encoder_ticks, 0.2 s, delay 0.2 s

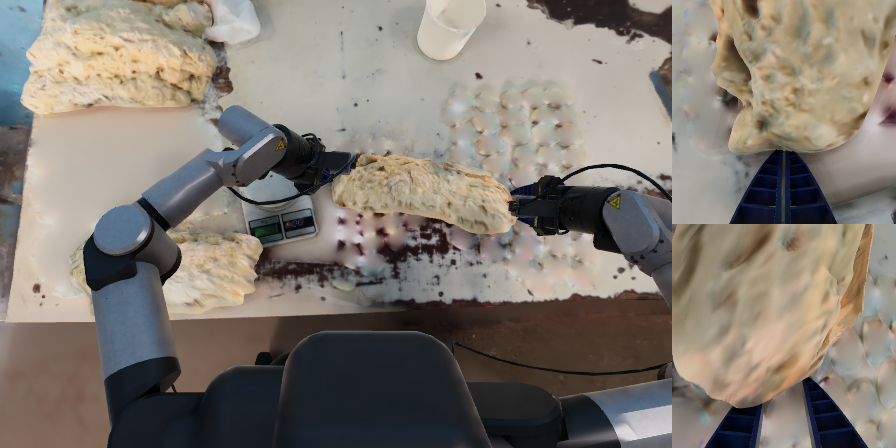R joints -26 -89 37 -85 66 -50 -10, 406 -409 23, 32 35 -88, 94 -3 34, 32. L joints -75 40 -67 -66 -81 -60 -29, 471 13 12, 4 -48 -87, -99 9 -9, 2. Camera 152 6 906, 22 -1 -97, 0 -100 1
1748,1038,2464,1077,2801,1483,1934,32,1193,2501,1287,1293,1122,1360,1721,2

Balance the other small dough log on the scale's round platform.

1737,1048,2465,1066,2801,1480,1941,31,1195,2485,1293,1296,1126,1365,1730,2
